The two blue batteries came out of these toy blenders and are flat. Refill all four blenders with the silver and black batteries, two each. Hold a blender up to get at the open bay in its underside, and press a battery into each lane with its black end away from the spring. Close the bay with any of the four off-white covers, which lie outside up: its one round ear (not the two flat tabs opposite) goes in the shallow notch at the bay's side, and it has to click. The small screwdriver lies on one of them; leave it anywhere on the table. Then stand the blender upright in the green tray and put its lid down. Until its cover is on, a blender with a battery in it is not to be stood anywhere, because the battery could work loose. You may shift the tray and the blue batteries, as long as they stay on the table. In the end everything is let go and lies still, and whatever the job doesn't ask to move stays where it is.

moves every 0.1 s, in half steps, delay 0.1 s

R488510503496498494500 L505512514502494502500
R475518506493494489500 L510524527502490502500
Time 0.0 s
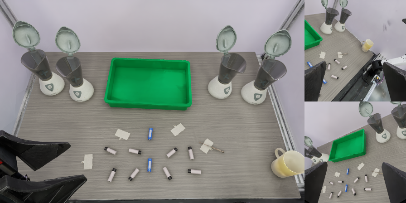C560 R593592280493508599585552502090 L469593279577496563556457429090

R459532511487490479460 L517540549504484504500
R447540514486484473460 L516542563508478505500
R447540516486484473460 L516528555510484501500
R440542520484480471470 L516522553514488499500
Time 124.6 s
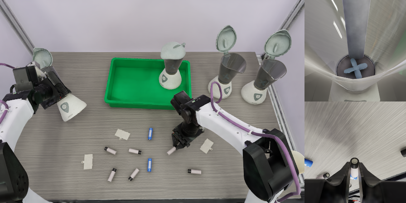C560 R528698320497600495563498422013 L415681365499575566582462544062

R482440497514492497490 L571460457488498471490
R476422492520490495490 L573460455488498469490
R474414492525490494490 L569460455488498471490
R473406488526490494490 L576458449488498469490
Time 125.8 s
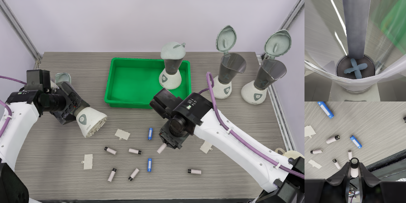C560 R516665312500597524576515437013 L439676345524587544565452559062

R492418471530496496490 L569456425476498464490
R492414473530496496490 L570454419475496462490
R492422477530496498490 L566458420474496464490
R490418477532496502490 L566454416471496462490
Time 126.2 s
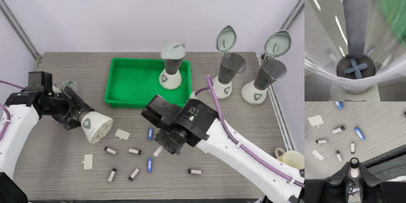C560 R512653306498593536580523444013 L446672337533587537558450565062

R488420477534496504490 L568452413469496462490
R489426483532496506490 L562458418468498464490
R481420483535496511490 L566452412469498462490
R479418484537494511490 L566444410467498460490
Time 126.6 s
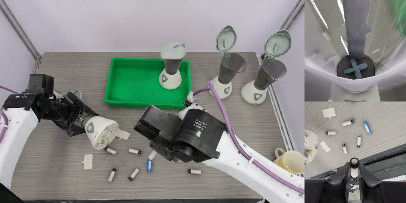C560 R509643302494588546582531452013 L452668330542586528551452571062

R481428491533496510490 L560448418470498464490
R477420486537494513490 L564440410465498459490
R477416486539494513490 L569434405461498457490
R469404478545490515490 L573424397455496453490
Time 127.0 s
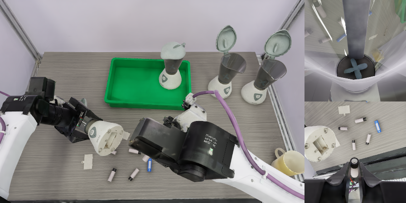C560 R504633297485581557583542462013 L458663322552583520545454577062

R464400475549488517490 L576416391453496451490
R466432494541492513490 L567420404457498455490
R469462510532498506490 L554430420463498461490
R470478522526502506490 L543442437468498468490
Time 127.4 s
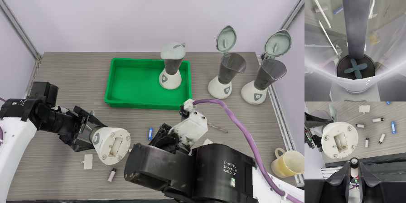C560 R500623292475569568582552477013 L465655311563577509538460583062

R470482522522502506490 L536450448474498472490
R467486518520500505490 L533450454478500474490
R465492516518500505490 L531450456480500477490
R465496514516498505490 L529452458480500477490
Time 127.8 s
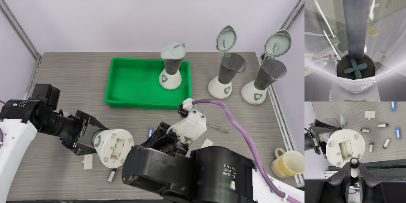C560 R498621294474565571581555480013 L468653308566575505535463586062

R465500512516498503490 L529452458482500477490
R469502512514498501490 L527454460482500477490
R475498510512500503490 L525456464485500479490
R479498511512502501490 L520460467485500481490
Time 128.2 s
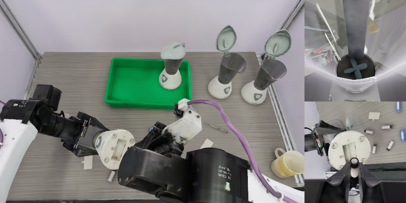C560 R496621294472563573580557482013 L469651307568573502534465587062

R481500509510502501490 L518462469487500481490
R483502509510502501490 L518464471489500483490
R483502509510502501490 L518464471489500483490
R483504507508502501490 L518466475489500483490
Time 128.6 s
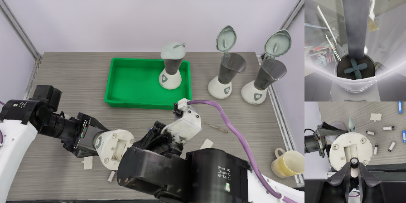C560 R495620295472561574580558483013 L470650305570572501533466588062

R490502505 L513474481491500485490
R494502504 L509484491495500490490
R496504504 L504494496496500494490
R498506502
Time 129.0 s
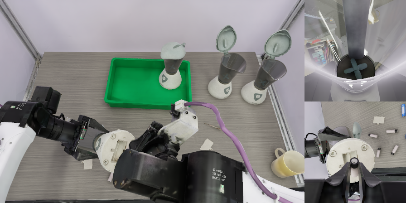C560 R494620295472559576579559484014 L471646303574567499531467589062

hold
L500504502
L498504502
L498504502
L498504502
L498504502
L498504502
L498504502
L498504502
L500504502
L500504500
L500504500
L498504500
L498504500
L498504500
R496506502500494502490 L500504500
R491514507500490504490
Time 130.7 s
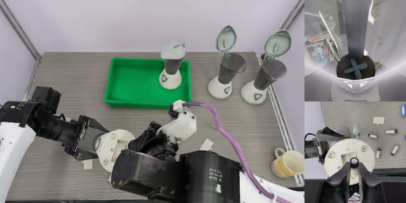C560 R493621295472559576580558485014 L472646303574567499531467589062

R487512509500492506490
R485492509501494512490 L498504500
R479478507501496516490
R477484508501496516490
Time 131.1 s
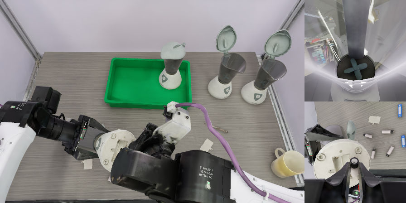C560 R492626296472560575583555487014 L471646303574567499531467589062

R479488509501498514490
R477490508501498514490
R483494509501500512490 L502498496
R487502509499500512490 L504496496
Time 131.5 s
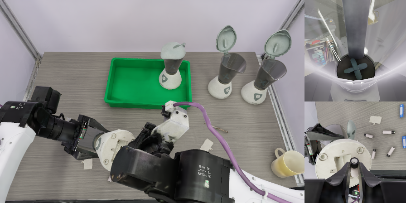C560 R492627297471560574583554488014 L471647304573569500531467589062

R489506509499500510490 L504494496
R489510511499500508490 L504492496
R487514511500500506490 L506492494
R485520513 L506492494
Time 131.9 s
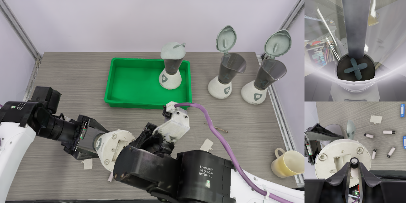C560 R492628297470560574582555488014 L471648304572569500532467589062

R481522513 L506490494
R479524513 L506488494498502494490
R475526506500502506490 L506488494498502494490
R472528500 L506488494498502494490
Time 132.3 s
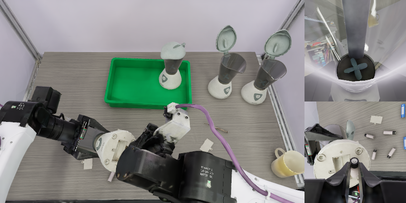C560 R492630298469559574582556489014 L470648304571570500532467589062

R467530486496498506490 L507486492498502494490
R460532473494496506490 L509484493497500492490
R457536461487494507490 L509482493497500492490
R453534455483490509490 L509482493497500492490
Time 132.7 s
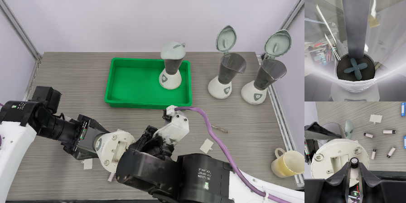C560 R492632296469560574582556489014 L470649304571570500533467588062

R455530459483492509490 L508484495497498492490
R455528461479488509490 L508484499498498494490
R453530457473484510490 L508484501499498492490
R451530460469478510490 L508484503501498492490
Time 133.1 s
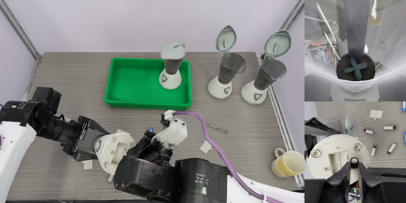C560 R491633294468561572582556489014 L470648302571570498534468589062

R450528464465474510490 L508486505500498494490
R452530471465472510490 L508486507500496494490
R450532472467470508490 L508486507498494494490
R452532477471470508490 L508486507498494494490
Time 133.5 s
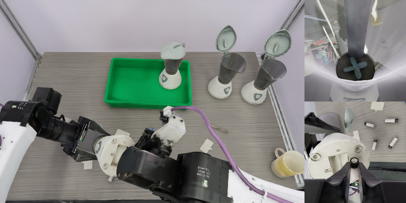C560 R490634294463567565581557488014 L470649302571570497535468588061

R451532479474472506490 L508486507498494494490
R453530481477474506490 L508484507498494494490
R454530477481478507490 L508484507498494494490
R456528477486482505490 L508484507499494492490
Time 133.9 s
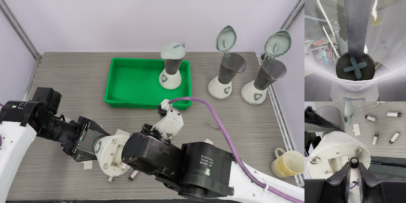C560 R490635295459570558582557489014 L470649302571570497535468588061

R458528475486486505490 L508484507499494492490
R458526475488488505490 L508484507499494492490
R458526475486488505490 L510484507499494492490
R458526475486488505490 L510484507499494492490
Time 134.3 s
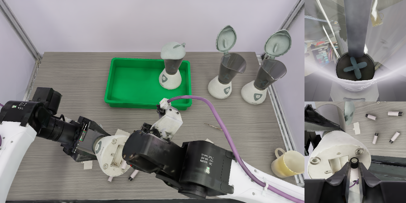C560 R489635295458570557582557490014 L470649302571570497535468588061

R458526475486488505490 L510484507499494492490
R460526475488488505490 L508484507499494492490
R466518472496496504490 L508484507499494492490
R474510466504506504490 L508484507499494492490
R483502461514514503490 L508484507499494492490
R493494459518520503490 L509484509499494492490
R511486481526530502490 L504492506
R524478500530538500490 L500498506
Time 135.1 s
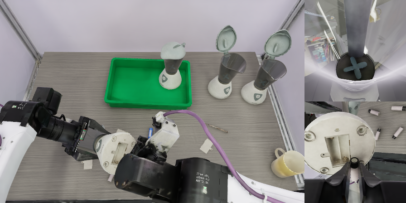C560 R487635287459566563581558492014 L472646302575566497531469590061

R531466522534542500490 L496502506506500504490
R535454543536542501490 L494508506507500509490
R538442563534536502490 L492510505507502509490
R539430573530528504490 L492512503507502511490
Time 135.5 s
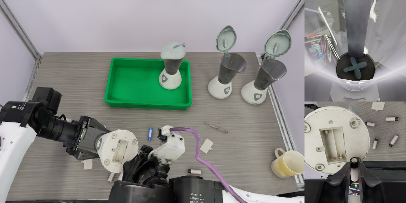C560 R490632288470558576582556489014 L472645303577564498529468590061

R532424554522520506490 L492512501505502510490
R530420536518516507490 L492512501505502510490
R527422516514512507490 L492514499503502510490
R526438500510508501490 L490514501503502508490
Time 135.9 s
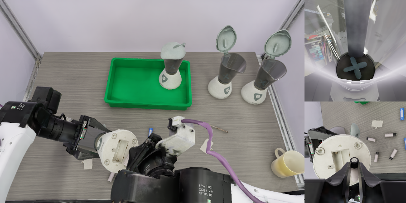C560 R494623294474552581579560487014 L472645303576565499530467590061

R518460497506506500490 L492514503501500508490
R510476499506504500490 L494510504
R504490504506504500490 L496508504
R497494510506504502490 L498506504
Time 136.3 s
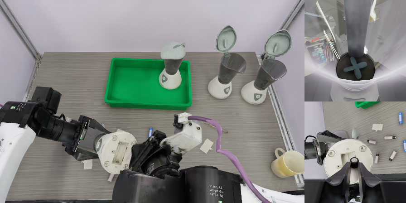C560 R495620293475552582580559487014 L472646303574567499531467589061

R493496512506504502490 L498502504
R491498511506504502490
R489500513506504502490
R485502515506504502490
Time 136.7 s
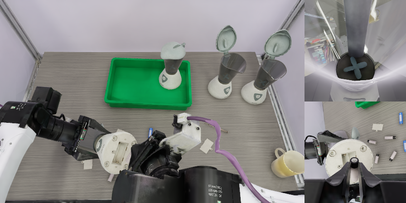C560 R495621293475551582580559487014 L471646303574568499532467589061

R487502513506504502490
R489498513504504502490
R493496512504504502490
R495494510504504502490
